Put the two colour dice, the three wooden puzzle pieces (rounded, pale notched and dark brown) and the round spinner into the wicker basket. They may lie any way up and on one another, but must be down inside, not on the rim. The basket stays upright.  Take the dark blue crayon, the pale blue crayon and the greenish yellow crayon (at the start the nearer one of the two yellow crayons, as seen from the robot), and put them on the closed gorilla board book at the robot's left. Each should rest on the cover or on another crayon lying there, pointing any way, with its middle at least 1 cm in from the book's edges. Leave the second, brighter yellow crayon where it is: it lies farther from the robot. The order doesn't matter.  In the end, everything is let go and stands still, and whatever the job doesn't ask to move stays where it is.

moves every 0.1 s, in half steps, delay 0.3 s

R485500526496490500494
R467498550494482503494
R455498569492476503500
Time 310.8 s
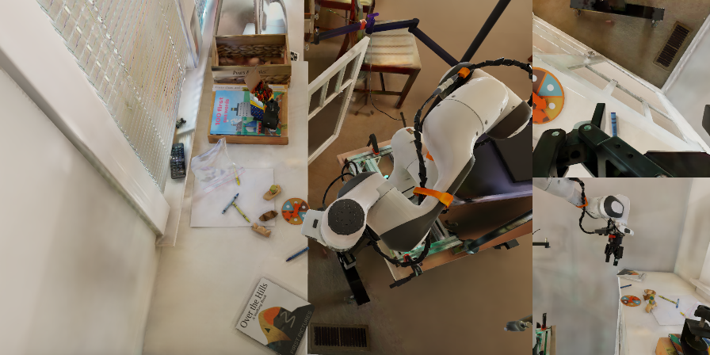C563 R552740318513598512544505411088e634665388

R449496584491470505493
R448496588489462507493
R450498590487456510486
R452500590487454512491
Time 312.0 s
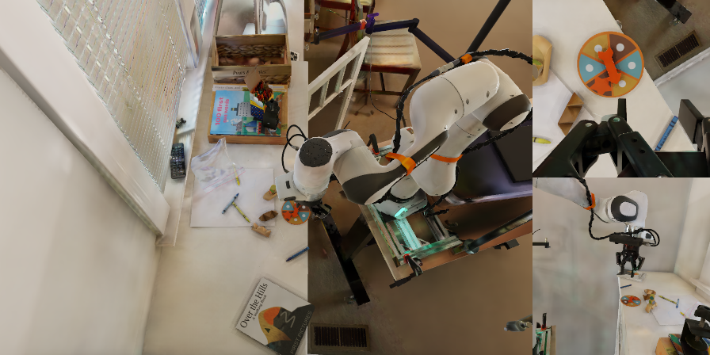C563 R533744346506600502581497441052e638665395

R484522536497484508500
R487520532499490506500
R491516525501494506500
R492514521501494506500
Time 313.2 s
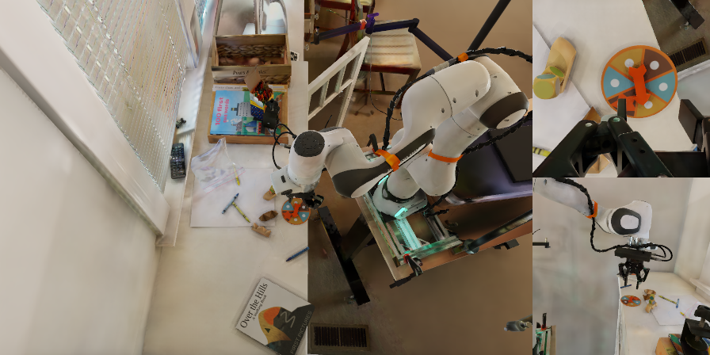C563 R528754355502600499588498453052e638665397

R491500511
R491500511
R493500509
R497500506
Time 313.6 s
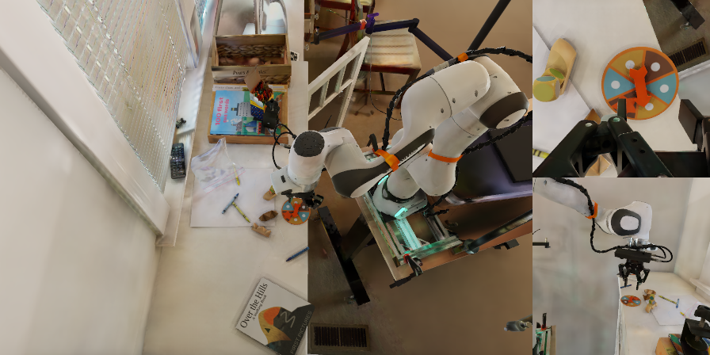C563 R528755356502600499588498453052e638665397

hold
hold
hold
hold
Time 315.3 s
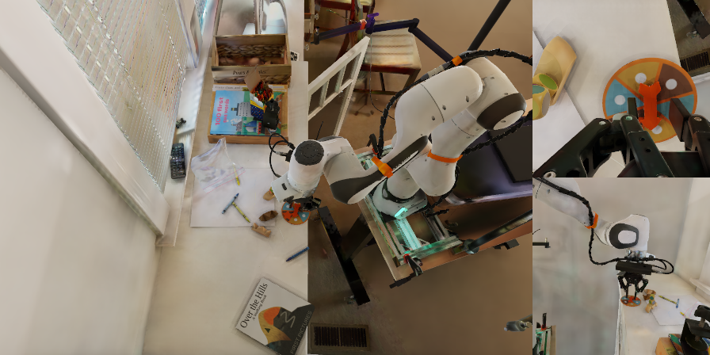C563 R527766357500600500593500463035e636665396

R497514494
R497508494
R497504494
R497502494
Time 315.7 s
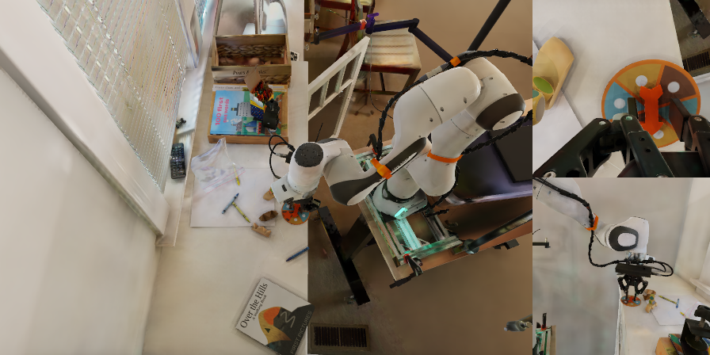C563 R527768357500600500593500463035e636665396

R497502494
R497502494
R497502494500498500466
R498500496500498500466
R498500496500500500469
R498498498500500500479
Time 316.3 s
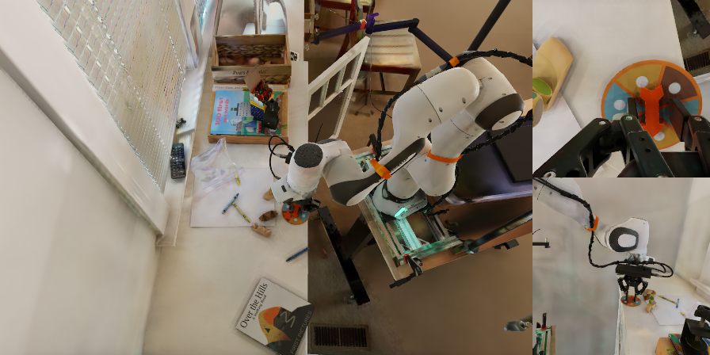C563 R527769357500600500593500463033e635665396

R498498500500500500481
R498498500500500500481
R498498500500500500481
hold
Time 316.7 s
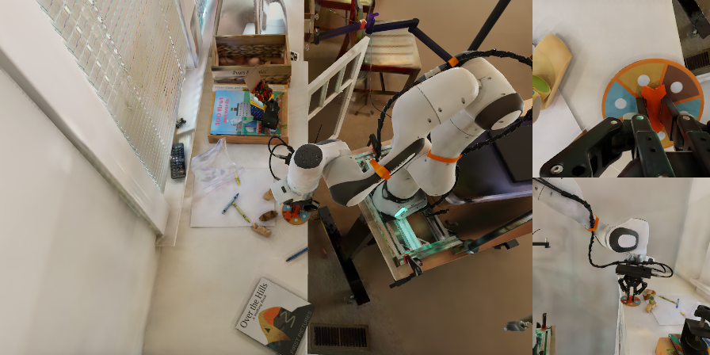C563 R527769356500600500593500464019e635665396

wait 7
R500482500
R500464500
R502436514
R507414527
R511396561502498500490
R514388589500496500490
R519394611500496502490
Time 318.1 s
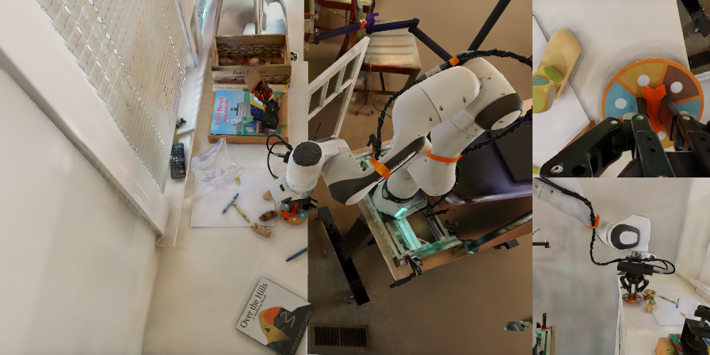C563 R525765356499600499593500464019e635665396

R520402621500496502490
R521420612500494502490
R521432600502494502490
R518444591502494500490
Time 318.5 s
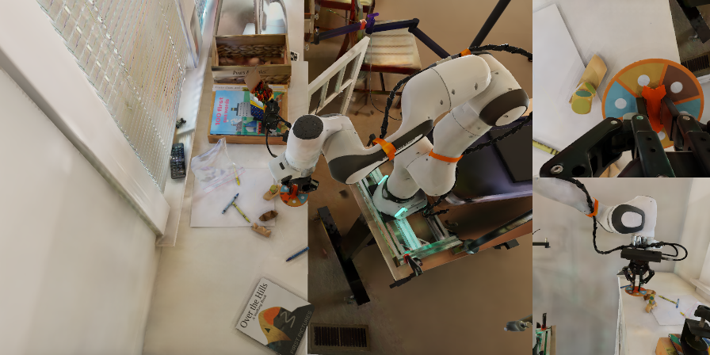C563 R525750368499600500594501465019e641666400

R518448585502494500490
R516450585502494500490
R516448587502494502490
R516448589500494502490
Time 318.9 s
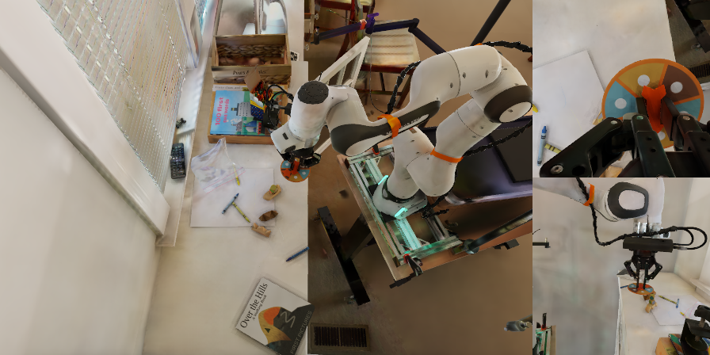C563 R525741382497600500595503468019e646667403

R518448589500494502490
R518448589500494502490
R516448587500492502490
R516448585502492500490
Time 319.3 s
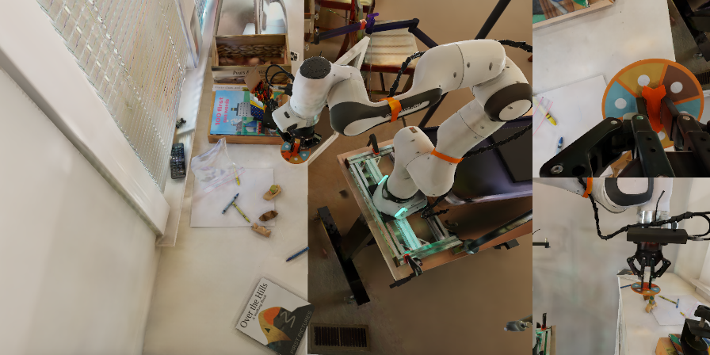C563 R525733397495600500595505471019e649668405

R514450585502492500490
R512450587502492500490
R508456588500494502490
R506460588500494502490
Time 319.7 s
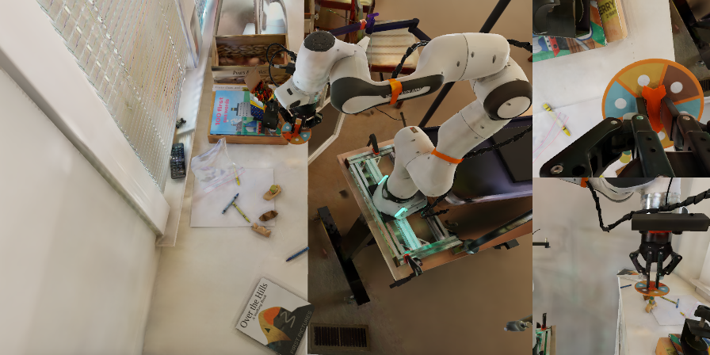C563 R526727408493600500596507473019e651669406

R500470591502494500490
R496476591502492500490
R490484592502492498490
R486488592502492498490
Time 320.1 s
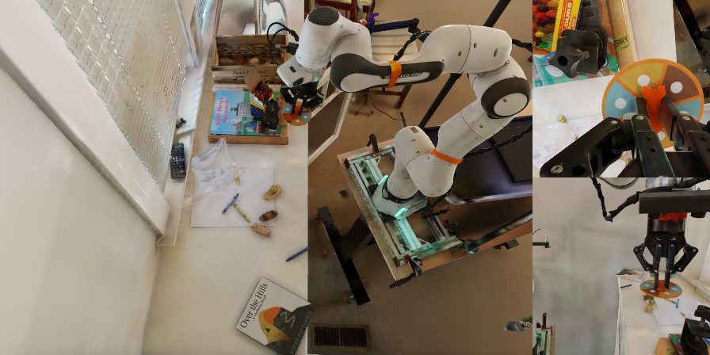C563 R526721422491600500597509477019e651669408

R482492595502492498490
R478494593502492500490
R474496591502494500490
R470498590500494502490
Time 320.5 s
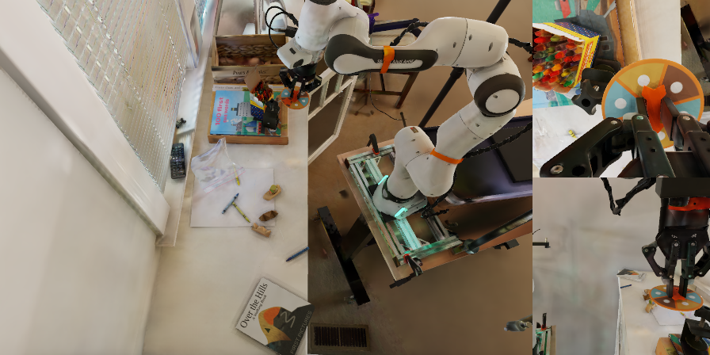C563 R524718438489599500597511481019e648668409

R464498589500494504490
R459500585498492504490
R455502584499492506490
R453502584499492506490
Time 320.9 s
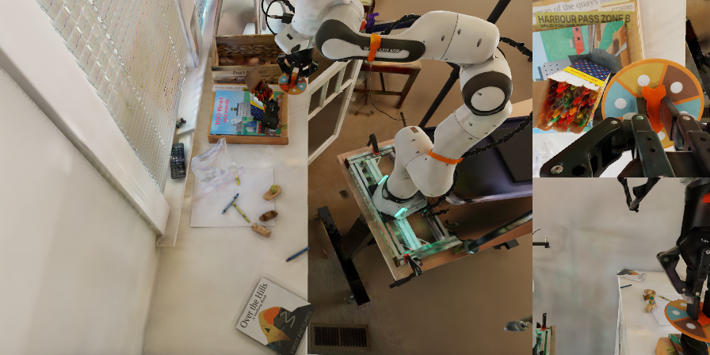C563 R523719453489599502598511484019e641667409

R453504584499494506490
R453504586498494504490
R454504588498494504490
R452506590500494504490
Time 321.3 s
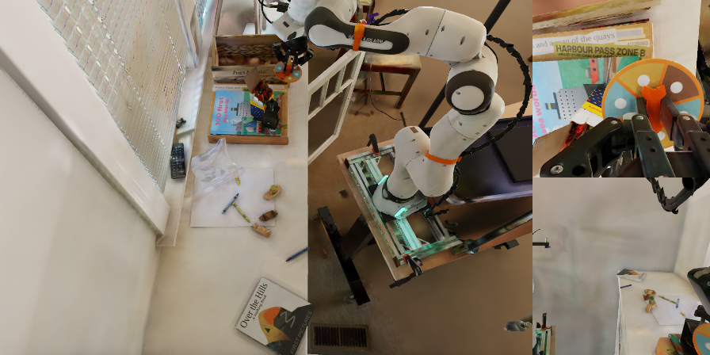C563 R519720467487599502598513487019e632666408

R452506592500494504490
R452510594
R455512600502496502490
R461516601
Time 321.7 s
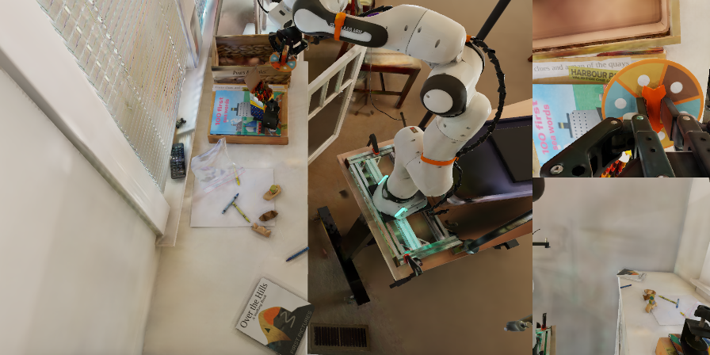C563 R515721480485599500598515491019e619667407

R463518597500496498490
R474514569
R473514561
R474510553
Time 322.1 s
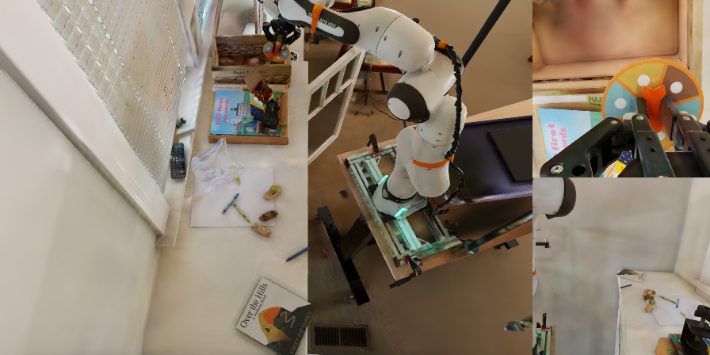C563 R509722494482598502598518493019e603671405

R475506549496498502490
R483504542
R486504536494498503490
R487504528492500503490
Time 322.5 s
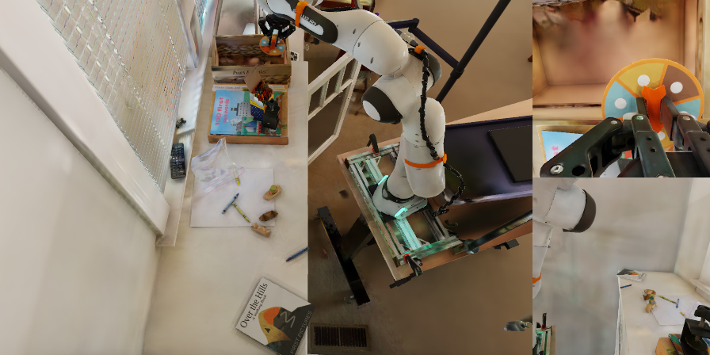C563 R506725504484599503599516494019e591677409

R487502524492500503490
R488504521492500503490
R488504519492500503490
R488504519492500505490
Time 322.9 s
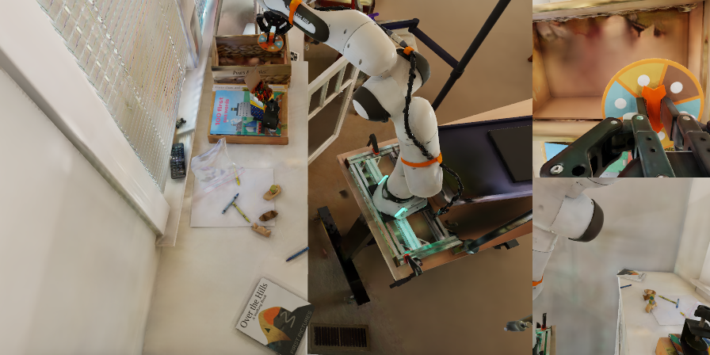C563 R504726509485599504599516495019e586681413

R490502519492500505490
R492502517492500505490
R495500511492500505490
R496498504492500505490
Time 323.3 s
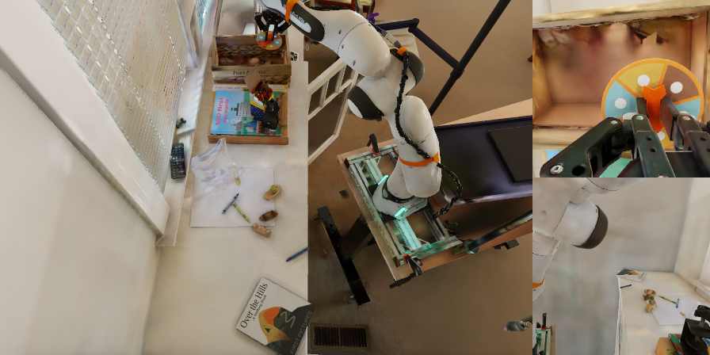C563 R503727512485599504599515496019e584684416

R496498500492500505490
R496496498492500505490
R498496498492502505490
R500498502492502505490
